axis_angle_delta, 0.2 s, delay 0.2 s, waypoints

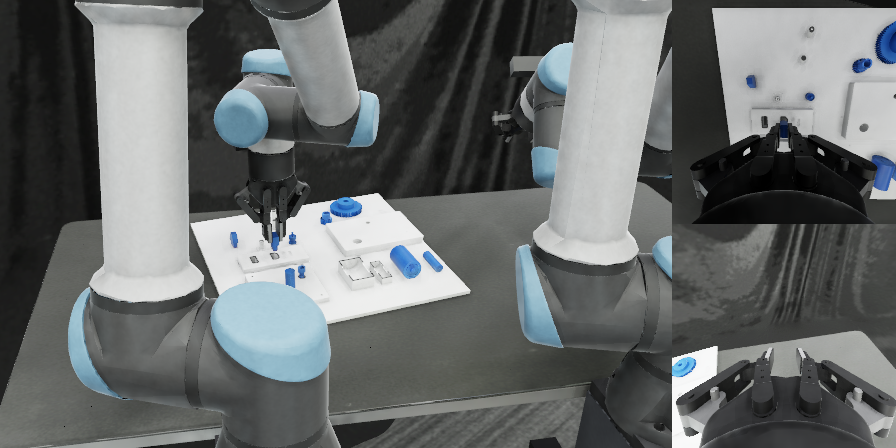R 520 -266 190, 75 -18 -64, -22 -97 1, 34. L 480 187 66, 0 0 -100, 14 -99 0, 11. Camera -603 313 661, 86 -19 -47, -21 -98 0

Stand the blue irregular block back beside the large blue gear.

right position: 0.0 -0.1 0.0; rotation: 0.11 0.34 -0.93 0.4; gripper: 3.4
left position: 0.1 -0.2 0.1; rotation: -0.21 0.48 -0.85 0.2; gripper: 0.0
